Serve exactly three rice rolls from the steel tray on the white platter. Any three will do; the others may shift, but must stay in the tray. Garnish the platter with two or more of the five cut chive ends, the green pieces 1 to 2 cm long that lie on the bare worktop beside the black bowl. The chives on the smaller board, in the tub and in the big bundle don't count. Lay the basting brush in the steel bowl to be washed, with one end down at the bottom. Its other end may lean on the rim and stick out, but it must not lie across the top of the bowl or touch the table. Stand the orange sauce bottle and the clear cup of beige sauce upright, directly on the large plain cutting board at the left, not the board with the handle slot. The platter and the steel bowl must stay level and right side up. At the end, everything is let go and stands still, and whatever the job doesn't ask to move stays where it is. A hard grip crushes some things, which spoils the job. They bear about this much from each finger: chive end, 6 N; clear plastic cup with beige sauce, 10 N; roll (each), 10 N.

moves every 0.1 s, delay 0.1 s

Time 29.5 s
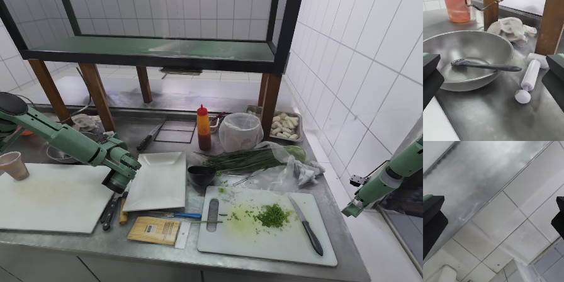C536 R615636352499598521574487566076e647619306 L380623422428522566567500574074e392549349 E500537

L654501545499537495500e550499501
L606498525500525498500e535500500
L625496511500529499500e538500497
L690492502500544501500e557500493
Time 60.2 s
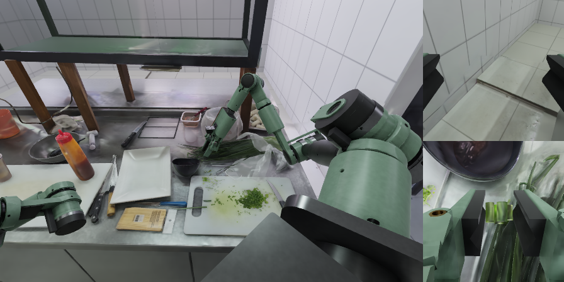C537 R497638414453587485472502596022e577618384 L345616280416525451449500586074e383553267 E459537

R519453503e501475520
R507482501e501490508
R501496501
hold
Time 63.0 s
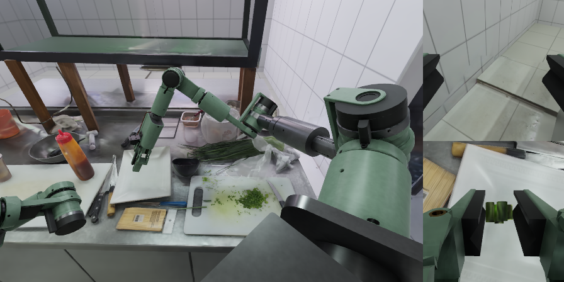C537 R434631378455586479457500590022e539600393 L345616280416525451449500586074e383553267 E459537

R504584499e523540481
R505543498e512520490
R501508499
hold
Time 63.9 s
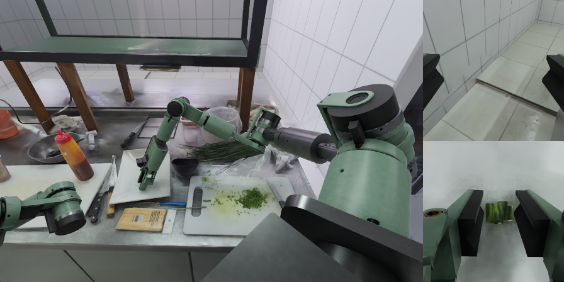C537 R434654378455587479457500591028e545611388 L345616280416525451449500586074e383553267 E459537

hold
hold
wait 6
R499485500e497491505
R499459501e492476515
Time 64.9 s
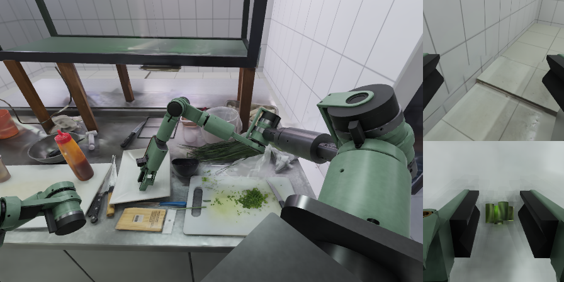C537 R435653378455587479458500591032e545610389 L345616280416525451449500586074e383553267 E459537

R500454501e493473516
R500477501e497486508
R500496501
hold
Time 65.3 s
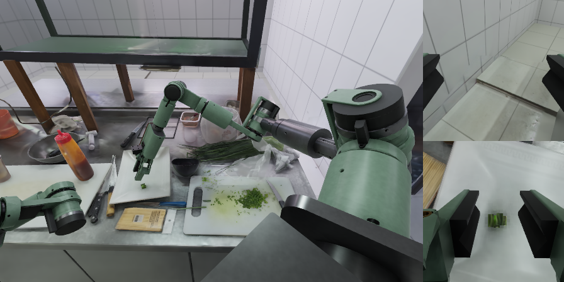C537 R434640378454586479457500590032e542602393 L345616280416525451449500586074e383553267 E459537

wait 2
R501499501e501501500
R504497505501499501500e503502500
R509493512503498502500e507503500
R514490519504498502500e510505500
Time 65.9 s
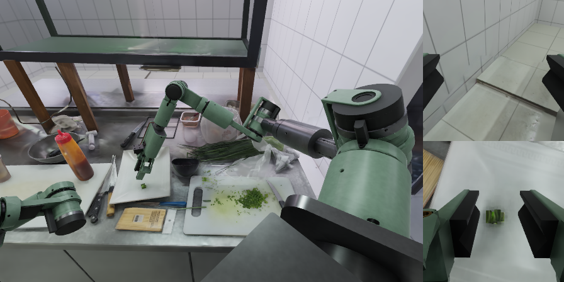C537 R435639380454586479456498590032e543603393 L345616280417525451449500586074e383553267 E459537

R519488525504498502500e512506499
R525486531505498503500e515507499
R531484537507499503500e518507499
R538484541508499502500e520506499
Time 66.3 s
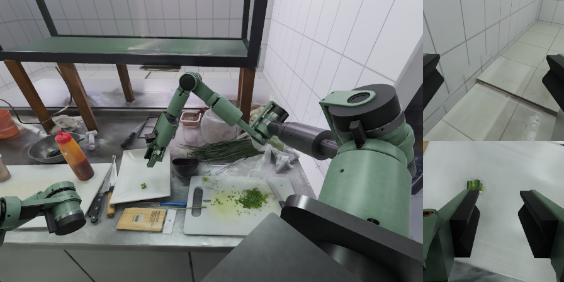C537 R444633392451586485453489588032e549605393 L345616280416525451449500586074e383553267 E459537

R545483544508499502500e522506499
R552483547508500501500e524505499
R560484548508501500500e526504500
R566484547509502499500e527503499
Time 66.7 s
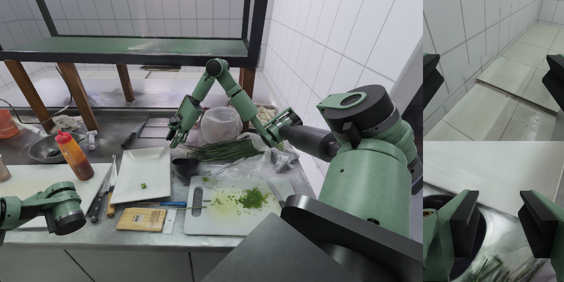C537 R465625412449586495452476584032e559608392 L345616280417525451449500586074e383553267 E459537

R572485544509503499500e528503499
R576485540508503498500e529501499
R579486535507503497500e528499499
R580486529506504497500e528498499
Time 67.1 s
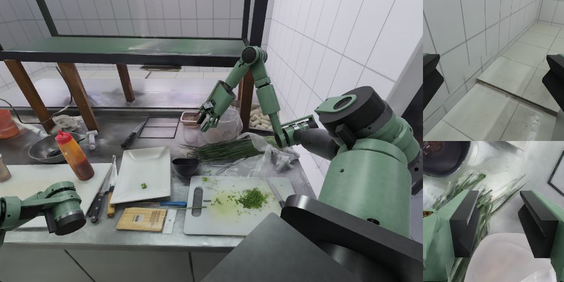C537 R496618430451587508453466581032e571609392 L345616280416525451449500586074e383553267 E459537

R578488522505504497500e527497499
R575488517505504496500e526497498
R570489511504504496500e524496499
R564490506503504497500e522496498
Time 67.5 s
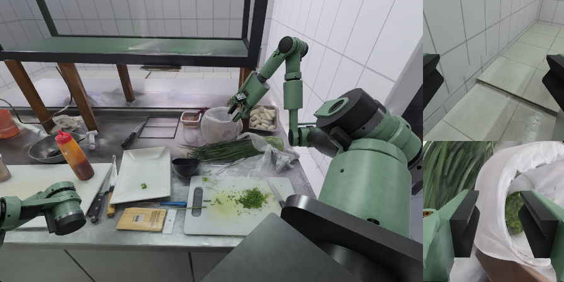C537 R529613440456588518455461580032e582607392 L345616280416525451449500586074e383553267 E459537

R556491502503504498500e520496498
R547492500502503498500e517496498
R537494498e514496499
R526495498501502499500e510497499
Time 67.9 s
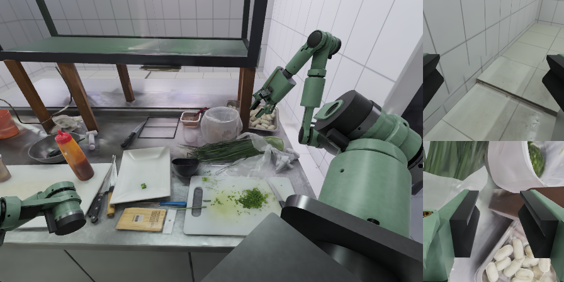C537 R552609441460589523457460581032e590606391 L345616280416525451449500586074e383553267 E459537

R514497499e505499499
R505499500e502499500
hold
hold
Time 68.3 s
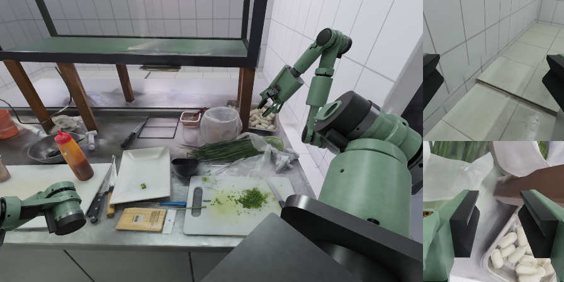C537 R557608441461589524458459581032e592605391 L345616280416525451449500586074e383553267 E459537

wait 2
R500500504e499499501
R500500515500502502500e496498503
R499501529499505503500e491495506
R500505540498506503500e487492508
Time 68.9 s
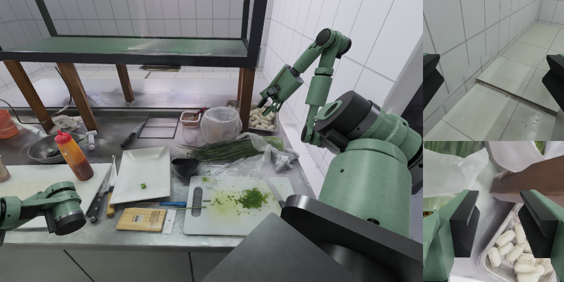C537 R558608445460588525460459582032e591604392 L345616280416525451449500586074e383553267 E459537

R502510548498506503500e484490510
R504516551497507501500e482488511
R505524550496506499500e481486512
R505531545496503497500e480485511
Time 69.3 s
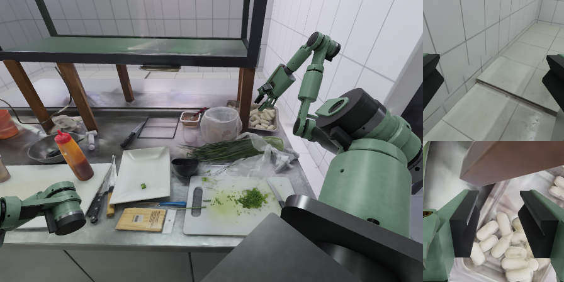C537 R559614466460588525469462587032e584599396 L345616280417525451449500586074e383553267 E459537

R505536538495501494500e480484511
R504537530495499492500e482482511
R502536522495496492500e483483509
R500533516496495492500e485484508
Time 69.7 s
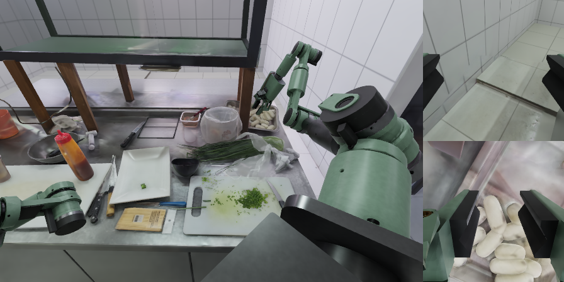C537 R561631482470593518465471589032e576593400 L345616280416525451449500586074e383553267 E459537

R499526510497494492500e488488506
R499519506498495494500e492490504
R498511503499497497500e495494502
R499503501e498497501
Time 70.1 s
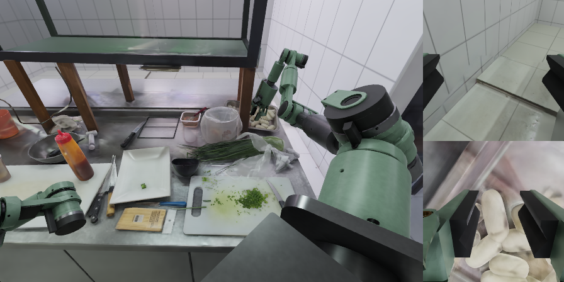C537 R560641486478597513456479587032e571588403 L345616280417525451449500586074e383553267 E459537

hold
hold
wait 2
R498509500e500504498
R496526499e500513495
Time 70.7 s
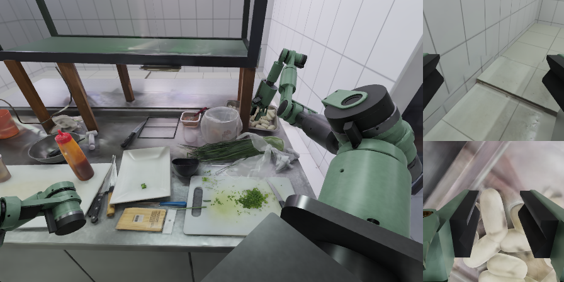C537 R560642486479597513455479587032e571588403 L345616280416525451449500586074e383553267 E459537

R496529498e501515494
R498515498e501507497
R500503499
hold
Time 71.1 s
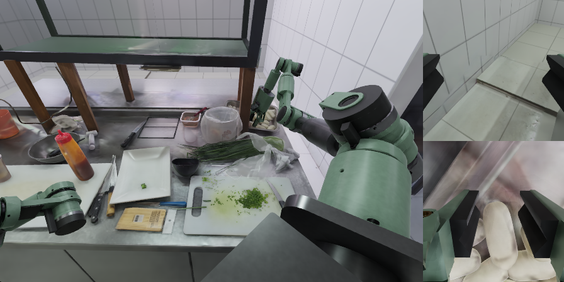C537 R558650485479597512454479586032e571592401 L345616280417525451449500586074e383553267 E459537

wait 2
R501504501e503499500
R503510503e508500500
R504510503e509500500
R502505501e505499500
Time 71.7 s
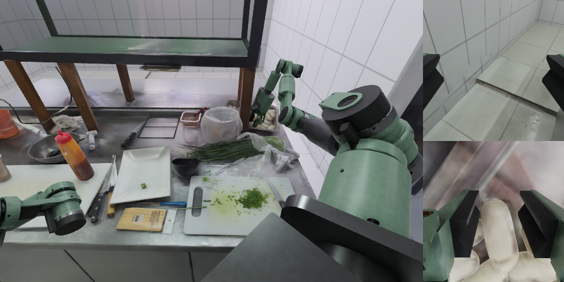C537 R559652486478597513455479587032e572592401 L345616280416525451449500586074e383553267 E459537

hold
hold
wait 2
R500500500500500500493
R500500500500500500493
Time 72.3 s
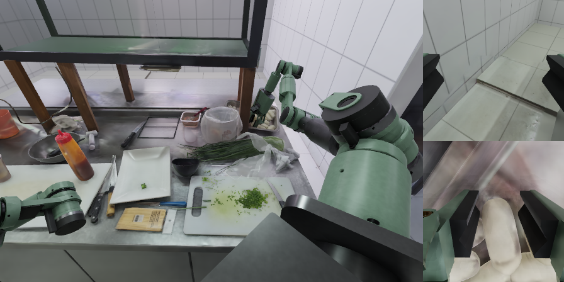C537 R559653486478597513455479587031e573593401 L345616280417525451449500586074e383553267 E459537

R500500500500500500495
hold
hold
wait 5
R502485499e499495503
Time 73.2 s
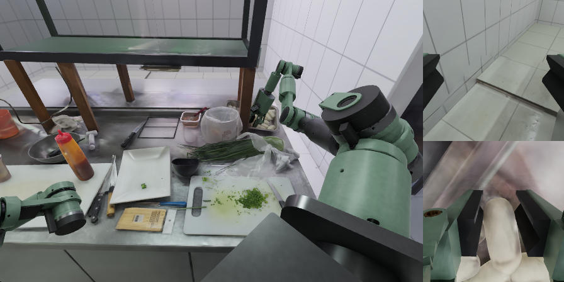C537 R559653486478597513455479587026e573592401 L345616280417525451449500586074e383553267 E459537

R505458495e497487506
R506453494e497486506
R502477497e498493503
R500496499
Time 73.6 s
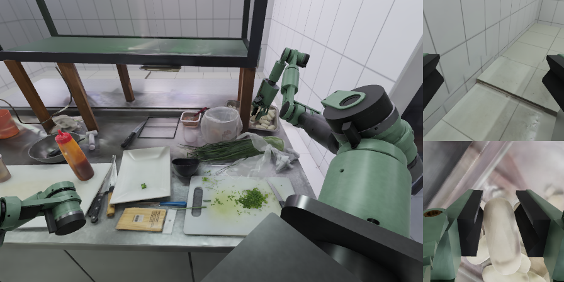C537 R562639485478597513455478587026e573588403 L345616280416525451449500586074e383553267 E459537

hold
hold
hold
R501498500e499500500
R503495499500504499500e495501500
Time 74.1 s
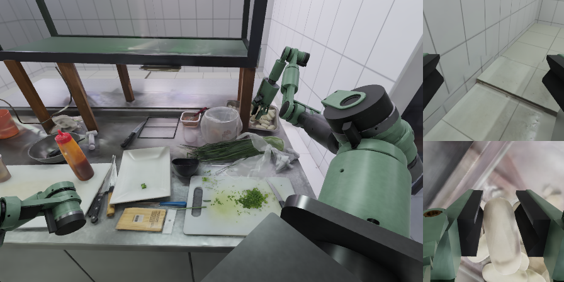C537 R562639484479597513455479587026e572588403 L345616280417525451449500586074e383553267 E459537

R504491497500510497500e490503499
R505486495500515496500e486504498
R508482492500519496500e482503498
R509479488500523496500e478503498
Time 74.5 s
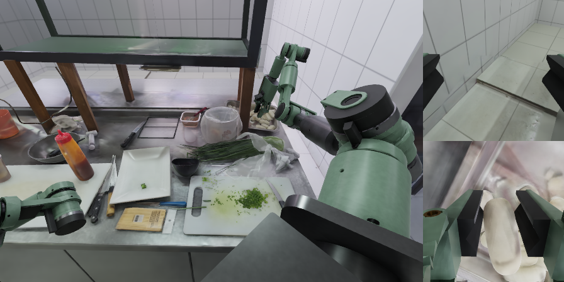C537 R565634483486598516471481594026e568590402 L345616280417525451449500586074e383553267 E459537

R508476483500528497500e474503497
R508473478501531499500e472503496
R506473472501534501500e470503495
R504474466501538503500e469502493
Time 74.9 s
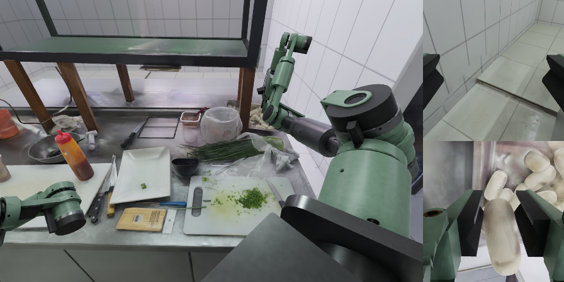C537 R569623475498598520515481597026e557591400 L345616280417525451449500586074e383553267 E459537

R501476460502540505500e468502492
R496479455502540507500e468501491
R491483452501540509500e468499491
R488486451501539511500e470498491
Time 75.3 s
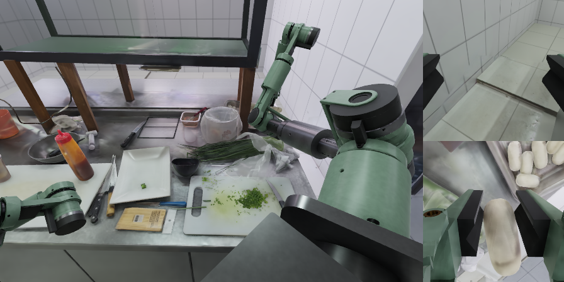C537 R571613457502598522571483569026e543592397 L345616280417525451449500586074e383553267 E459537

R485489452501537513500e472497490
R482493455500535514500e474496491
R480496459499531514500e477496491
R480497465499526513500e480497492
